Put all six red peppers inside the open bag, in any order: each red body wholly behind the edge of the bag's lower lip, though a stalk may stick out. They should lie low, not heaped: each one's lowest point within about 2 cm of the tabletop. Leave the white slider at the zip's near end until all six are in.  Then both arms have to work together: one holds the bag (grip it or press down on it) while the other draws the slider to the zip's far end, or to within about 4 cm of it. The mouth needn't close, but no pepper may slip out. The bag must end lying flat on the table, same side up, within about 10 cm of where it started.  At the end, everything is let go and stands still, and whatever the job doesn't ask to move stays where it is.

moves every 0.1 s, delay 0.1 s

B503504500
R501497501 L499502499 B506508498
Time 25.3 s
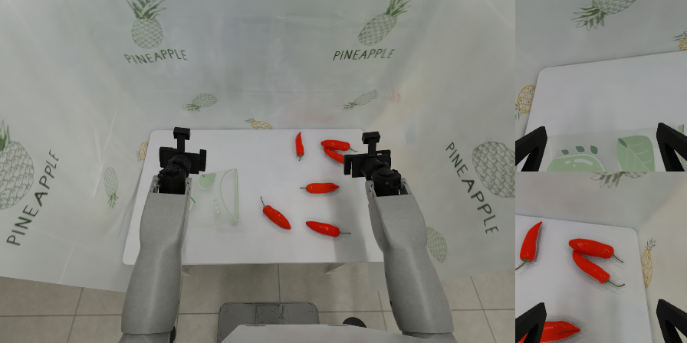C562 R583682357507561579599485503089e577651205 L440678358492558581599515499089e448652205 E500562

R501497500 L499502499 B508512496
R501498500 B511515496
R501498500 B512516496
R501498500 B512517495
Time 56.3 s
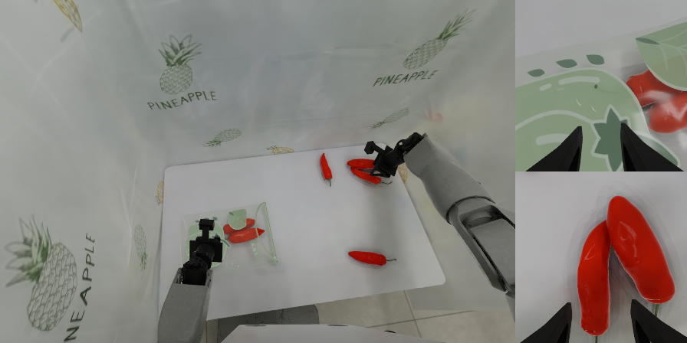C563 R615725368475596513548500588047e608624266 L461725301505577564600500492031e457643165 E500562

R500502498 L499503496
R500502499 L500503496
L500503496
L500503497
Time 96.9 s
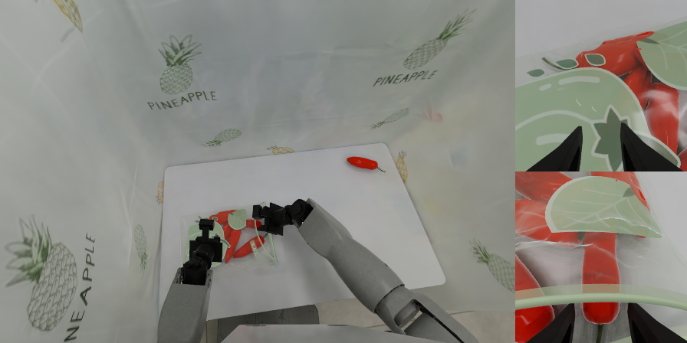C563 R502733315434575505508500600043e585649224 L461725301504577564600501492031e457643165 E500562

R547480499 L500502497
R551484508501503498500 L500503497
R554488517503505497500 L500503497
R557495526503507495500 L500502497
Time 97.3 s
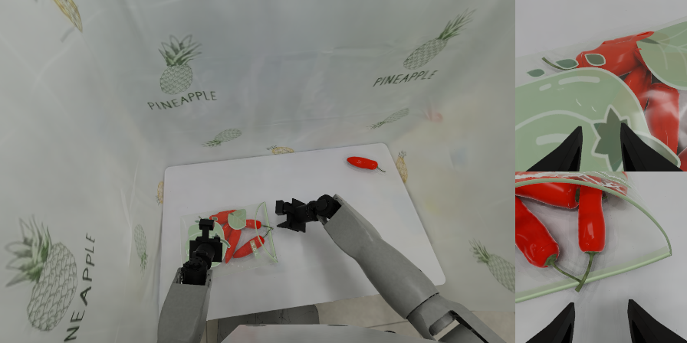C563 R521725317435576507510499599043e598646220 L461725301504577564600501492031e457643165 E500562

R557499532504508495500 L500502497
R555500535504509494500 L500503497
R556500536503509494500 L500503497
R555499537503509494500 L500503497
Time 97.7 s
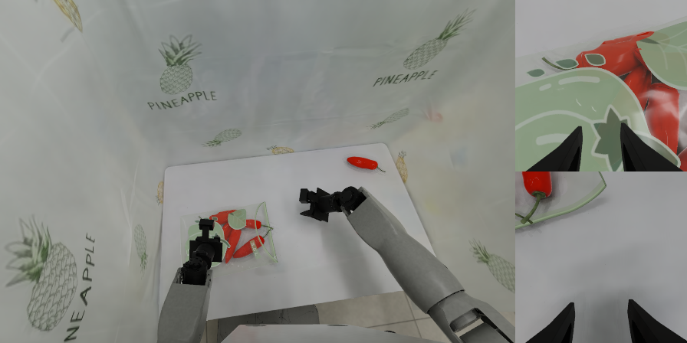C563 R543725329442580518521493598043e605644222 L461725301504577564600501492031e457643165 E500562

R558500538503509494500 L500503497
R557499537502509494500 L500503497
R556499537502508494500 L500502497
R556498538502508494500 L500503497
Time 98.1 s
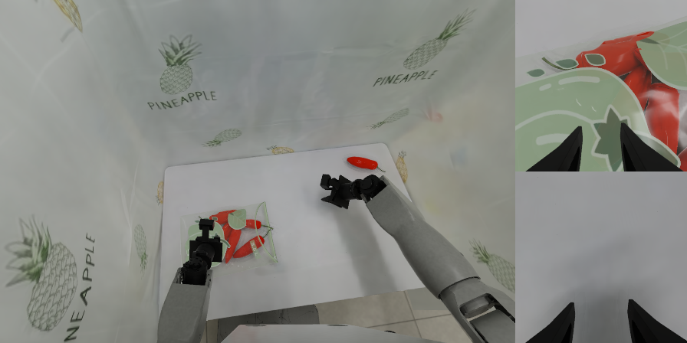C563 R565725343452583527533488594043e609641229 L461725301504577564600501492031e457643165 E500562

R557498539502509494500 L500503497
R557497540501509494500 L500502497
R556497539500508494500 L500503497
R556496540500508494500 L500503497
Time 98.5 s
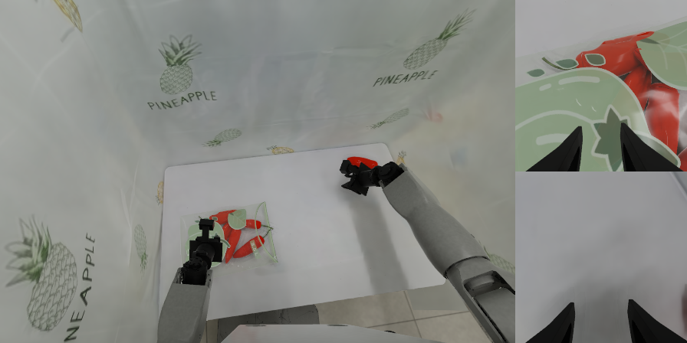C563 R588726357462587533543485589043e611637239 L461725301504577564600501492031e457643165 E500562

R556495541501508494500 L500503497
R551495537501507495500 L500503497
R544495533500507496500 L500503497
R528497526500505497500 L500503497
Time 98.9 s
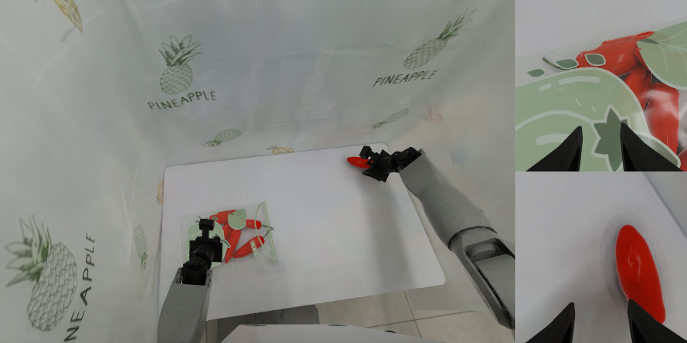C563 R611725371474589536551481584043e610631253 L461725301504577564600501492031e457643165 E500562

R518497520500503498500 L500502497
R506498511 L500502497
R499498505 L500503497
R498502499 L500503497
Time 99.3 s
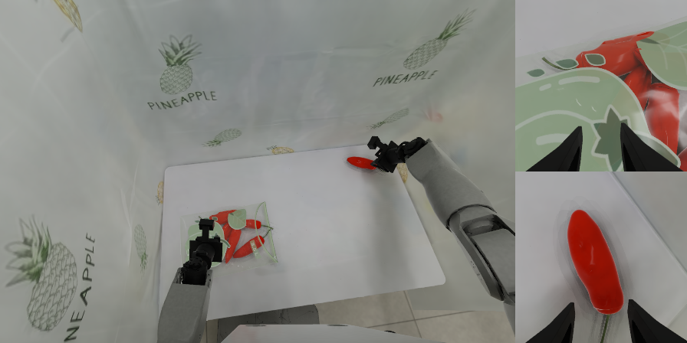C563 R618723378477590538554479582043e608626263 L461725301504577564600501492031e457643165 E500562

R499503498 L500503497
R498502499 L500503497
R498501500 L500503497
L500503497
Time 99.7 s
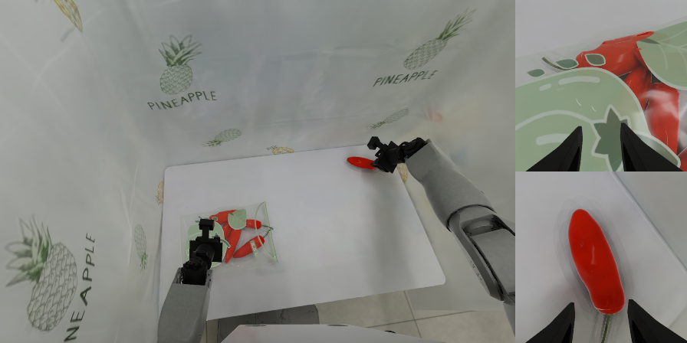C563 R618724378477590538554479582043e608626263 L461725301504577564600501492031e457643165 E500562

L500502497
L500502497
L500503497
L500503497
L500503497
L500502497
R504509504500503500533 L500503497
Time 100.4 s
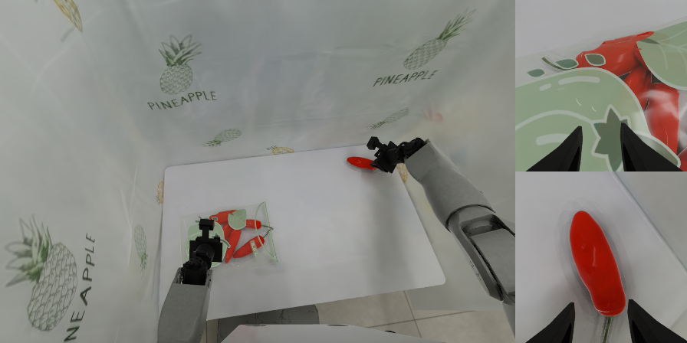C563 R617724378477590537554480582043e607626264 L461725301504577564600501492031e457643165 E500562

R506517508500506500533 L500503497
R503520508499506500519 L500503497
R496508511 L500502497
R496508513501503501500 L500502497
